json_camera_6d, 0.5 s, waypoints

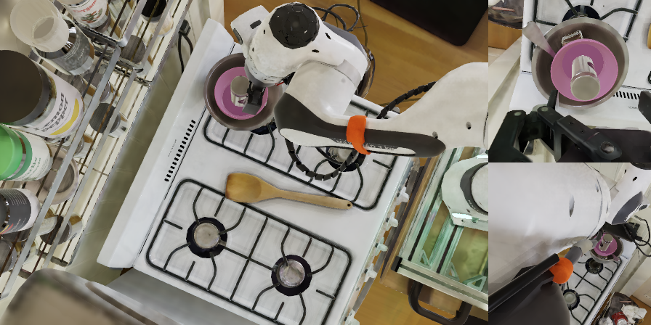R 18 -162 1131, -16 10 98, -23 96 -13, 86. Camera 1360, 1 -6 -100
{"arm": {"position": [0.018, -0.162, 1.131], "rotation": [0.960, 0.248, 0.132, -0.231, 0.964, -0.135], "gripper": 0.086}}

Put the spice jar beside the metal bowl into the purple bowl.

{"arm": {"position": [0.019, -0.160, 1.130], "rotation": [0.958, 0.252, 0.136, -0.235, 0.963, -0.129], "gripper": 0.087}}
